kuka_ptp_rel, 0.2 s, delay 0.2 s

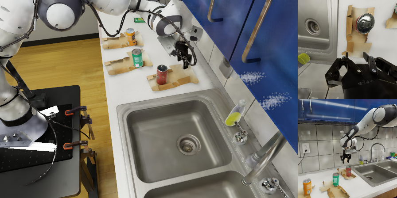R joints 13 44 0 -80 0 134 1, 753 161 127, 15 2 -99, -16 99 0, 62. Camera 407 -573 789, 14 62 -77, 97 -22 0

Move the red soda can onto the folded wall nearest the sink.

PTP_REL {A1 0.20, A2 -1.46, A3 0.07, A4 -2.19, A5 -0.07, A6 0.77, A7 0.07}
GRIP(87.6)
